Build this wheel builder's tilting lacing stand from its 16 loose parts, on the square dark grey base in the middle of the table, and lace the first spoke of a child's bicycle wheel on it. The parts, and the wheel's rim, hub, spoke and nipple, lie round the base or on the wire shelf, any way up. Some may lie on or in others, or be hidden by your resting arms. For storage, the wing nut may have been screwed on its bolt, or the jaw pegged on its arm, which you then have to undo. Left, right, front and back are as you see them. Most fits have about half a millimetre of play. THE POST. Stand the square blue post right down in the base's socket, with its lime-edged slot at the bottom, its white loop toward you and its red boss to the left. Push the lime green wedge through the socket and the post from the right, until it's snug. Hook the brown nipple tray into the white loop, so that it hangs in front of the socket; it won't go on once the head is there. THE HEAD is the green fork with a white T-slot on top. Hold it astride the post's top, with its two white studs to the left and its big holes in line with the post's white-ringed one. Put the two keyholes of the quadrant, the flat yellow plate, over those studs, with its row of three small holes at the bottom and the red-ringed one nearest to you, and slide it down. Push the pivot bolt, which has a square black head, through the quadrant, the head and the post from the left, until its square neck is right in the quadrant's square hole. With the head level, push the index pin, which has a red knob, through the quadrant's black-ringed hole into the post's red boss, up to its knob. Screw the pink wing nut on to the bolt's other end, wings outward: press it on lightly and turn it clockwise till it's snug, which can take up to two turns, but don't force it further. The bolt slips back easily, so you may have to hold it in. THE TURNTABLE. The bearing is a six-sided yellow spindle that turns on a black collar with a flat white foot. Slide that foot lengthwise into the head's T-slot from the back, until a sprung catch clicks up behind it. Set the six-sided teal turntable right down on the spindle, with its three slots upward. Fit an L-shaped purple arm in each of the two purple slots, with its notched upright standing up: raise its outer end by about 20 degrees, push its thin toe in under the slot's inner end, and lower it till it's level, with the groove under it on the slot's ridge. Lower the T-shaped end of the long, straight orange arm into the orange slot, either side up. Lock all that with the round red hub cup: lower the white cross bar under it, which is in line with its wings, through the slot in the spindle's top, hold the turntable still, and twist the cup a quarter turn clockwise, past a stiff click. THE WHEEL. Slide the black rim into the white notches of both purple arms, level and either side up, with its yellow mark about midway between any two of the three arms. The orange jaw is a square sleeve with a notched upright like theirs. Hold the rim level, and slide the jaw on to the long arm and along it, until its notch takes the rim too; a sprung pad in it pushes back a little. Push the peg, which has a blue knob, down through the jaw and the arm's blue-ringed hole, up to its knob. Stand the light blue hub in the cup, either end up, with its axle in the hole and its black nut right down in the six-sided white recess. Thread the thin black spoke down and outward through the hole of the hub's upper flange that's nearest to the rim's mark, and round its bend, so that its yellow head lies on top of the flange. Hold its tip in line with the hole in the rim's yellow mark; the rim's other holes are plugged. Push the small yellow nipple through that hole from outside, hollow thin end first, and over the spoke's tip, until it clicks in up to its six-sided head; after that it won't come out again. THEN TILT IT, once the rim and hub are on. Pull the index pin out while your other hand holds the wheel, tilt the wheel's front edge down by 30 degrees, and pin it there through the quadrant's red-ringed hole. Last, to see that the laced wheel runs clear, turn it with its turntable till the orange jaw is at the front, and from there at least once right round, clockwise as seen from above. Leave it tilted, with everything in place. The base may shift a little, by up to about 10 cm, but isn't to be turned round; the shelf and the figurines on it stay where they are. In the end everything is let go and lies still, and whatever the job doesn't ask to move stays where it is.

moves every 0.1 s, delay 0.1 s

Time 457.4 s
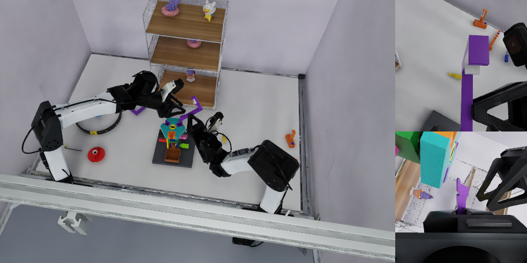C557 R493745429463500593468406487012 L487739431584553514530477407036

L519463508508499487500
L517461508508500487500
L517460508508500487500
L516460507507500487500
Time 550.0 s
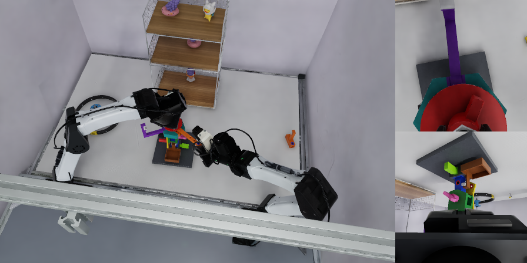C557 R498761402435553554435499424011 L477747423519588543594495468026

R498495501 L498505500
R498495501 L498505500
R498496501 L498504500
R498496501 L498504500
R498496501 L498504500
R499496501 L498504500
R499496501 L498504500
R499496501 L498504500
R499497501 L499504500
R499497501 L499504499
R499497500 L499504499
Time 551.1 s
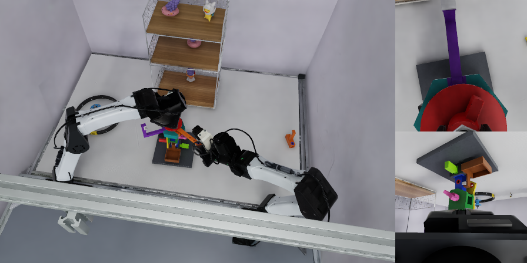C557 R498760402435553555435500424011 L476747424519588543594495467026

R499498500 L499504499
L499504499
L499504499
L499504499499499503490
L499504500499499504490
L499503500499499504490
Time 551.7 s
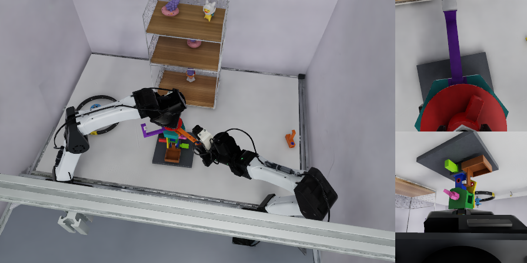C557 R498760403435552555435500424011 L476747424519588543594495467026

L500504500499499504490
R501502498 L500507500499499504490
R501502498 L500506499
R501502498 L500505499
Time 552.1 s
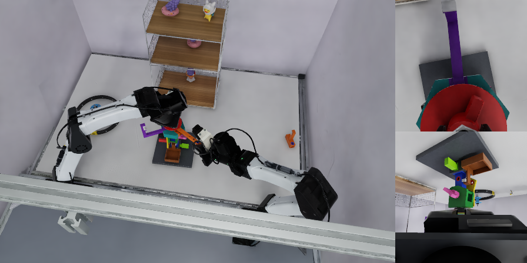C557 R498759403435551556435499424011 L476747424517589543595497468026

R501502499 L501504500
R501502499 L501504500
R501502499 L501503500
R501502499 L500504499
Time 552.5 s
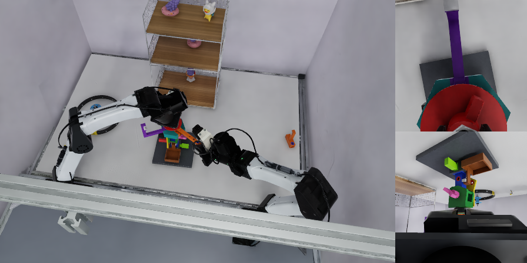C557 R498759403435551556435499424011 L476747424517589543595498468026

R501502499 L501503500
R501502499 L500504500
R501502499 L500505500501500502490
R501502499 L501506500
R500502499 L501507499
R501502499 L501508499
R501502499 L501509499
R501502499 L500510499
R501502499 L500511499
R500502499 L500514499
R500502499 L499517498500500503490
L498517498500500504490
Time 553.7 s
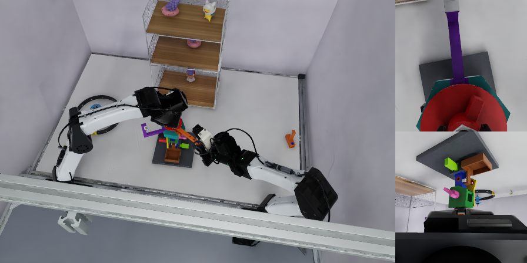C557 R498759403435551556435499424011 L476747424517589543595497468026

L498516498500500504490
L498516498500500504490
L498516498500500504490
L499516498500500505490
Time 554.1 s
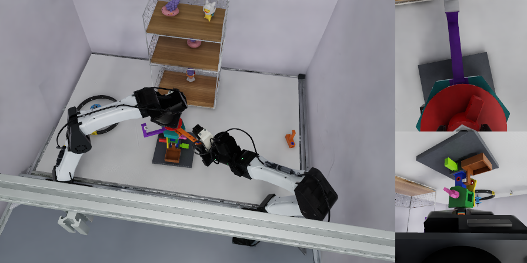C557 R498759403435551556435499424011 L476747424518588543595496468026

L498516498500500505490
L498516498500500505490
L498516498500500505490
L498516498500500505490
L498516498500500505490
L497512498500500506490
L496507498500500507490
L499502498500500507490
L502497499501500505490
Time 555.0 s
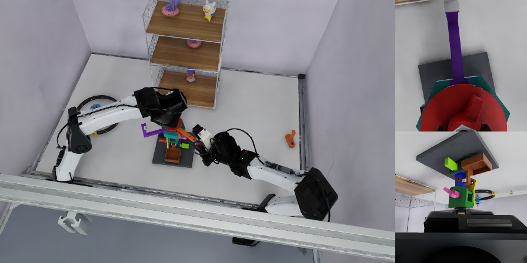C557 R498759403435551556435499424011 L476747424516589543595498468026

L500498499501500504490
L498499498501500503490
L498499498
L500499498
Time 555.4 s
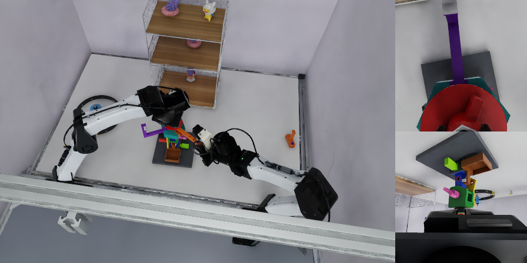C557 R498759403434551555435499424011 L477747424514589543595500468026

hold
hold
hold
L500500500502500500490
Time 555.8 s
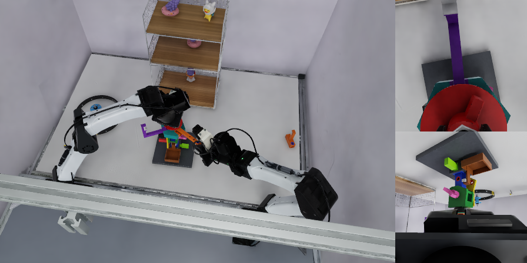C557 R498759403434551555435499424011 L477747424514589543595501468026

L501501500503500499490
L500504499
L498506498
L498506498
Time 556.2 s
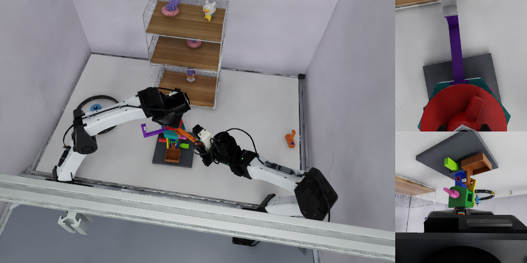C557 R498759403434551555435499424011 L477747424514588546595502468026

L499506499
L499506499
L499506499
L498506498
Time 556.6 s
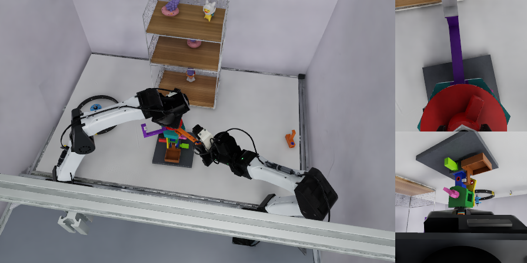C557 R498759403434551555435499424011 L477747424514587547595501468026

L498506498
L498506498
L498506498
L498506499
L499506499
L499506499
L499506499
L500506499
L500506499
L500506499
L500506499
L500506499
L500506499
L500506499
L499506499
L499506499
L499506499
L499506499
L499506499
L499506499
L499506498
L499506499
L499506499
L500507499
L500508499
L500509499
L500510499
L500511499
L500512499
L499515498
L499518498497500502490
L499518498497500502490
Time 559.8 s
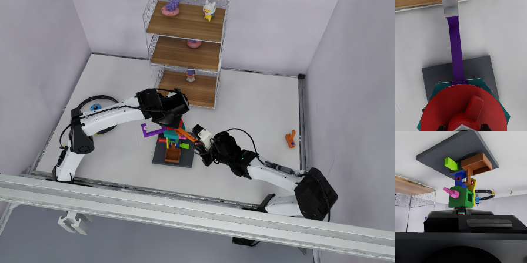C557 R498759403434551556435499424011 L477747424515587547595500468026

L500518498497500502490
L499518498497500503490
L499518498497500503490
L499518498497501503490
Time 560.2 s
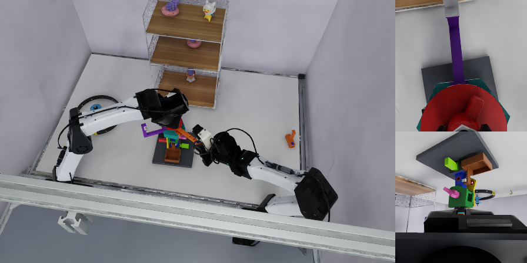C557 R498759403434551556435499424011 L477747424516587547595500469026

L499518498497501503490
L499518498497500503490
L499518498497500504490
L499518498497500504490
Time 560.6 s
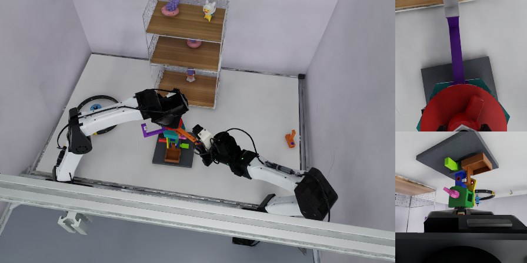C557 R498759403434551556435499424011 L477747424516587547595499469026

L497514497496501505490
L496509497496501506490
L499504497496501505490
L500499497497501503490
L500500497497501502490
L499500497
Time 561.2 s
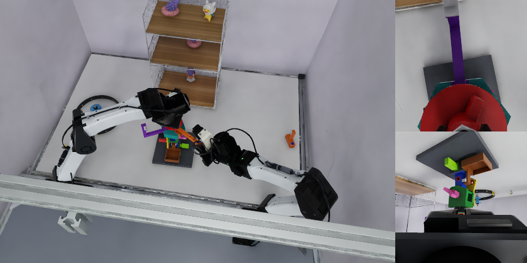C557 R498759403434551555435499424011 L477747424513588547595502469026

L500500498
L500500498
L500500498
L500500497
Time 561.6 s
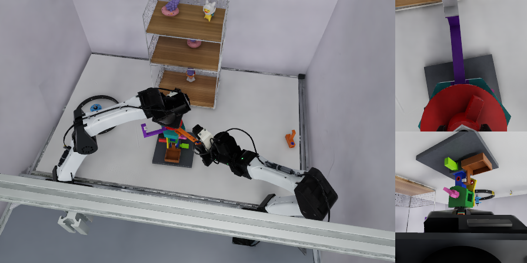C557 R498759403434551555435499424011 L477747424513588546595503469026

L501500497
L501500497
L501500497
L501500497
L501500497
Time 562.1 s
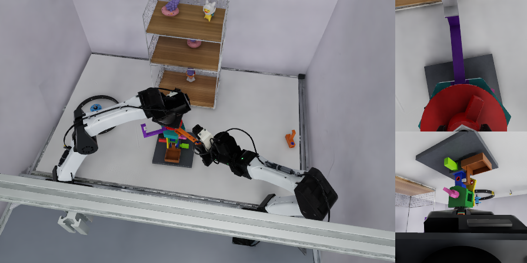C557 R498759403434551555435499424011 L477747424513588546595503469026

L501500497
L501500498
L501500498
L501501498
L501503497499500498490
L499504497
L497506496
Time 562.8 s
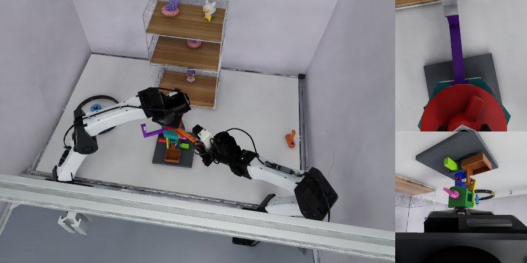C557 R498759403434551555435499424011 L477747424513588546595502469026

L497506496
L497506496
L497506496
L497506496
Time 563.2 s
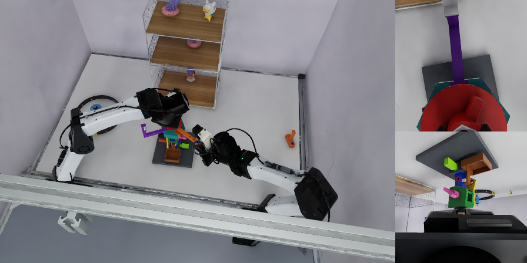C557 R498759403434551555435499424011 L477747424515587546595500469026

L497506496
L497506496
L497506496
L497506496
L497505495498500502490
L498505495
L498505495
L498505495
L498505496
L497505496
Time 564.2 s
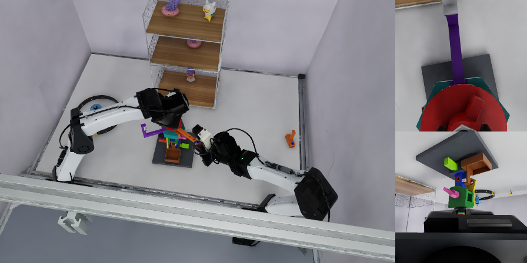C557 R498759403434551555435499424011 L477747424515588546595500468026

L498505496
L498505496
L497505496
L498505496
L498505496
L498505496
L498505496
L498505496
L498505496
L498505496
L498505496
L498505496
L498505496
L498505496
L499506496
L499507496499500501490
L499508496
L499510496
L499511496
L499512496
L498515496
L498518495499500503490
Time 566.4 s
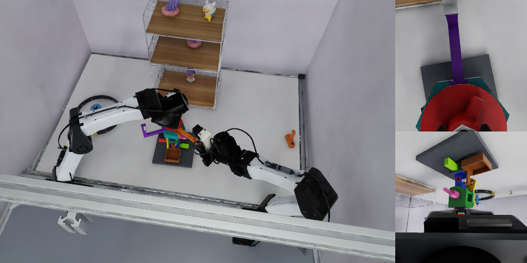C557 R498759403434551555435499424011 L477747424516587546595499468026

L498517496499500503490
L498517496498500504490
L498517495498500504490
L498517496498500505490
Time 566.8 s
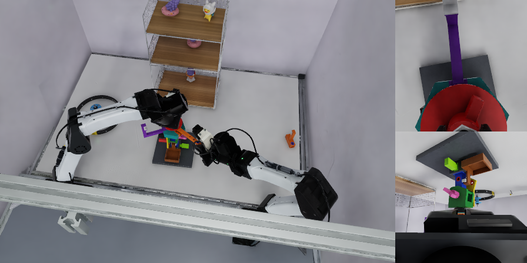C557 R498759403435551555435499424011 L477747424517587546595498468026

L498517496498500505490
L498517496498500505490
L498517495498500505490
L498517495498500504490
L497513496498500505490
L496509496498500506490
L497504497498500506490
L499499498499500505490
L499499498499500503490
L498499499
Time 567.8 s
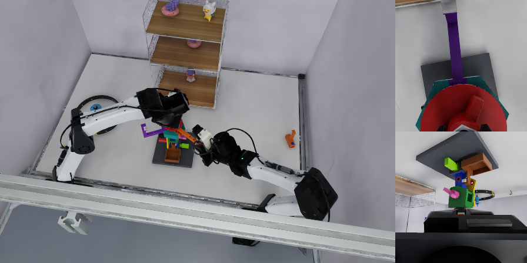C557 R498759403434551555435499424011 L477747424515588545595500468026

L498500499
hold
hold
L498500500
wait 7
L499489499498507499490
L499479498496513497490
L497473500495519494490
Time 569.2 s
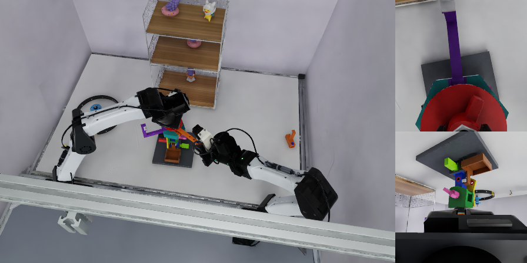C557 R498759403434551555435499424011 L477747423515589543594501465026

L496468501494523490490
L495468504497524488490
L497468507499525486490
L505469508503526485490
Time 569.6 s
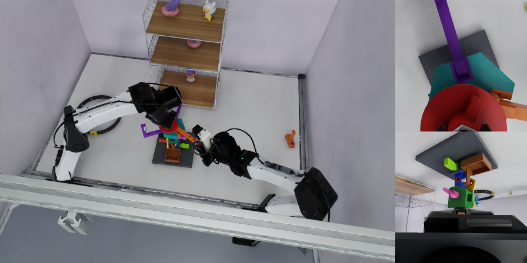C557 R498759402434551555435499424011 L472746420520594529586498448026

L511470509505527483490
L512471510507527482490
L512471510508528482490
L512468511509527480490
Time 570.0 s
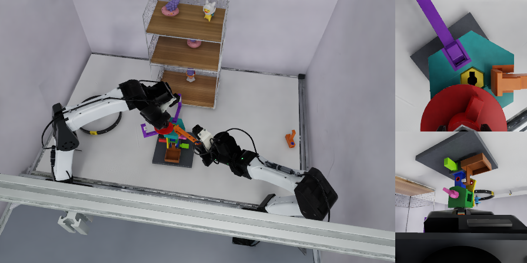C557 R498759402434551555435499424011 L469748419527595517570493429026

L513466511511527479490
L512466510512528478490
L513466509513529477490
L513465509514529476490
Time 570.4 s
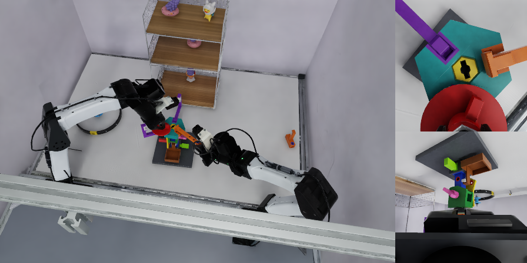C557 R498759402434551555435499424011 L466748418536593508549489414026

L513465509515528476490
L512465510515526476490
L512465510515522477490
L512466511514518479490
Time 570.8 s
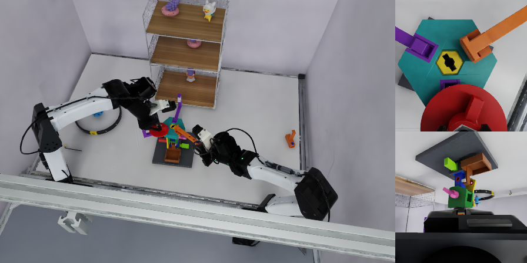C557 R498759402434551555435499424011 L464748416546589500525488404026

L511467511514514480490
L510468511513512481490
L508469511513511481490
L509468513512509482490
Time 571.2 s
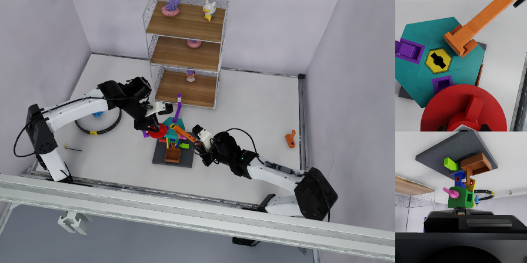C557 R498759402434551555435499424011 L463749415551586496510490401026

L511468514511506483490
L514468514510503484490
L514469514509501485490
L513469514508500486490
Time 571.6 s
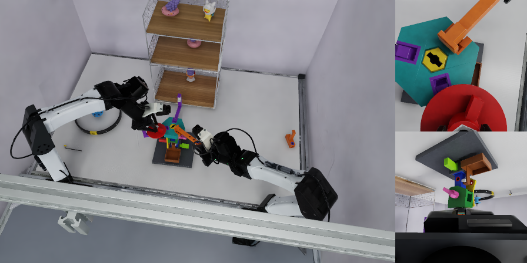C557 R498759402434551555435499424011 L462748415554584495503492400026

L513468514508500486490
L512470513508500487490
L512475511507500489490
L511482508505500492490
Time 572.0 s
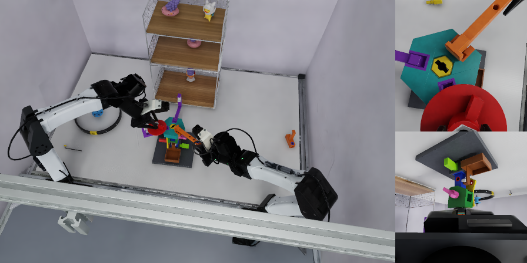C557 R498759402434551555435499424011 L463744416559581498503496400026

L509489506503500495490
L506494505502499497490
L503498503
L501502501
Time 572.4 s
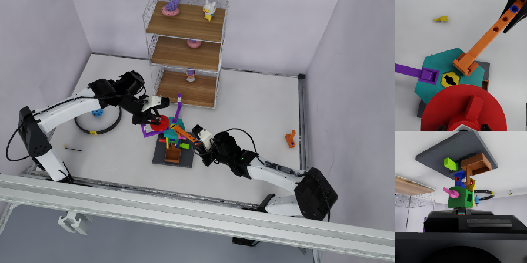C557 R498759402434551555435499424011 L465740418564577501502500400026

L499503500
L499503500
L499503500
L499503500
L499503500
L499503500
L499503500
L499503500
L499503500
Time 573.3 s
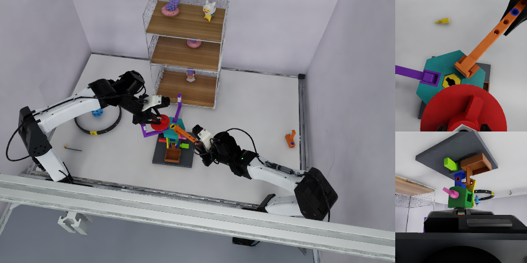C557 R498759402434551555435499424011 L466740418565576501502500400026

L499503500
L499503500
L499503500
L499503500
R500497500 L499503500
R500495500 L499503499
R500495500502500502490 L499503499
R500496500503501503490 L499503499
R501499498503501504490 L499503499
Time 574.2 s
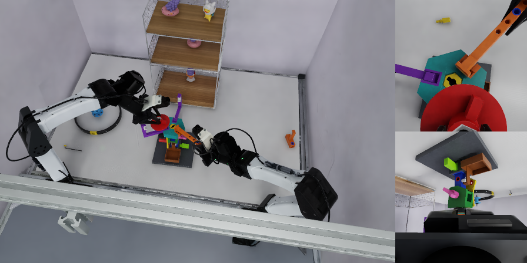C557 R498759402434551555435499424011 L466740419565576502503500400026

R503502497503501504490 L499502499
R503502498503501503490 L499502499
R502500500502501502490 L499502499
L500502499
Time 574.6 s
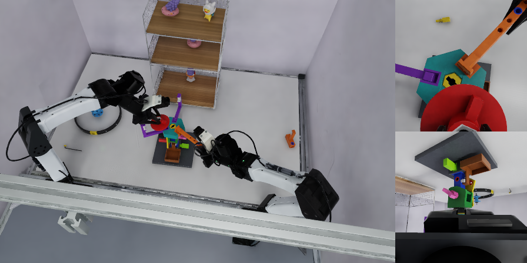C557 R498760402433549556435499424011 L465740418564577502503500400026

R501499501502501502490
hold
hold
R501498501
R501497501
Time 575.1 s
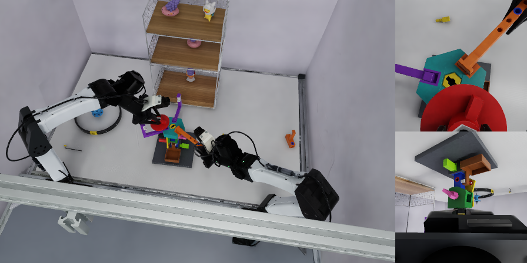C557 R498760402433549556435498424011 L465740418564577502503500400026

R501497501
hold
hold
hold
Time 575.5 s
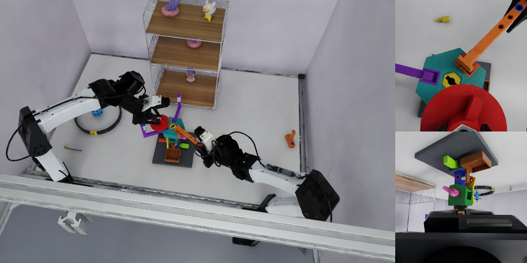C557 R498759402433547557435499424011 L465740418564577501503499400026

hold
R500502500499500499490
R500502499499500498490
R500502499
hold
R500501499498500497490
R500500500498500497490
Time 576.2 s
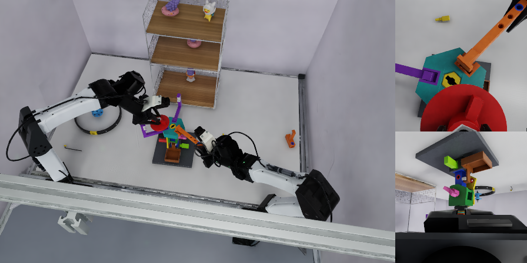C557 R498759402433547557435499424011 L465740418564577501503499400026

R499498500
R497496502
R497498502
R497499502
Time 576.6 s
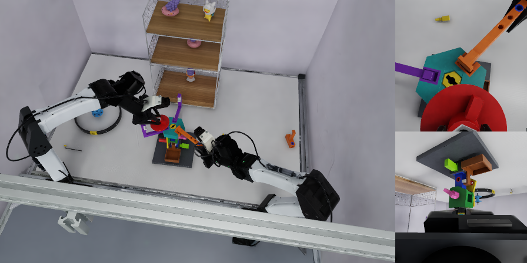C557 R499760402434549557435499424011 L465740418564577501503499400026

R498500502
R498499502
R498501501
R498502501
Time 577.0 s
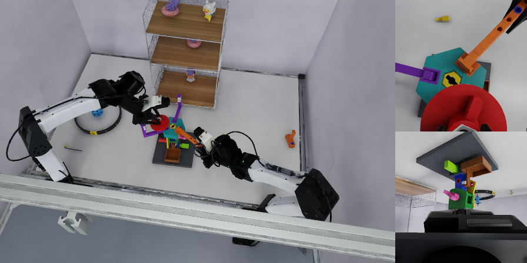C557 R499761402434550556435499424011 L465740418564577501503499400026

R499504501
R499506501
R499505501
R499505500
R499503500
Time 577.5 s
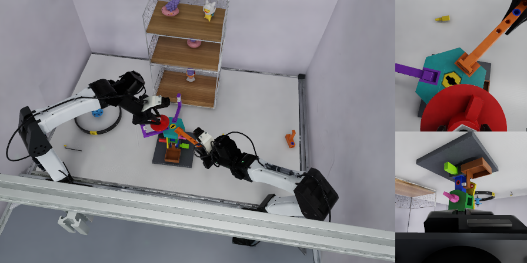C557 R498762402435551556435499424011 L465740418564577501503499400026

R499502501
hold
hold
hold
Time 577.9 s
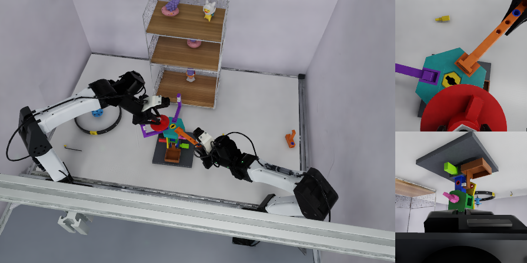C557 R498762402435550556435500424011 L465740418564577501503499400026

hold
hold
hold
R500501500
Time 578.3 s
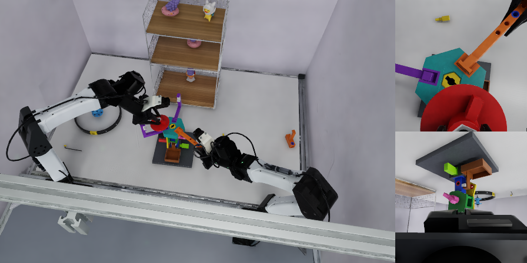C557 R498762402434550556435500424011 L465740418564577501503499400026

R499503500501500501490
R500506500
R500508499500500500490
R501507500
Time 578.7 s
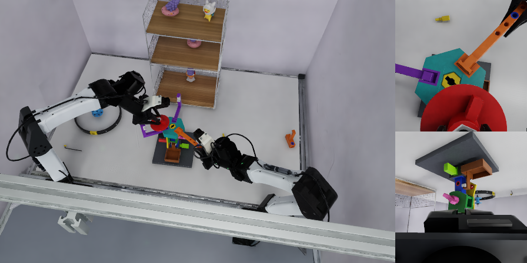C557 R498763402434549557435500424011 L465740418564577501503499400026

R500506499
R501505499
R501505499
R501505499
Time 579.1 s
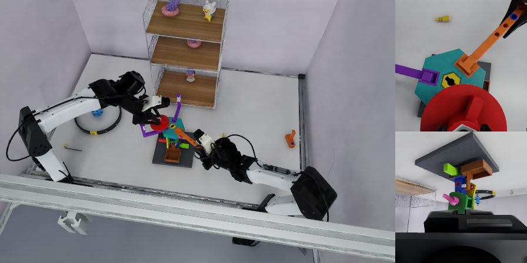C557 R498764402433548557435500424011 L465740418564577501503499400026

R501505499
R501505499
R501505499
R501505499
R503508498498500497490
R504510497497500496490
R505513496496500495490
R505514496496500495490
R506516495496500494490
R507519494495500493490
R507520493495500493490
R507520493495500493490
R507520493495500493490
